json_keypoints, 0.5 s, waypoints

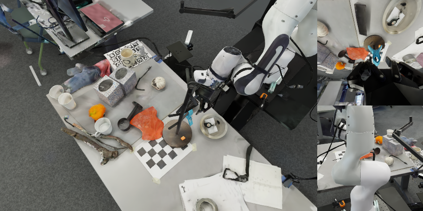R 583 -118 208, 48 -1 -88, 3 100 1, 55. Camera 1023 101 1128, -31 -34 -89, -73 68 0
{"arm": {"points": [525.6, -116.7, 313.3, 582.2, -155.4, 207.9, 584.6, -80.1, 208.4]}}

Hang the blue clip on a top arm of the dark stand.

{"arm": {"points": [543.8, -120.0, 299.9, 601.6, -159.4, 195.5, 604.6, -84.5, 195.7]}}
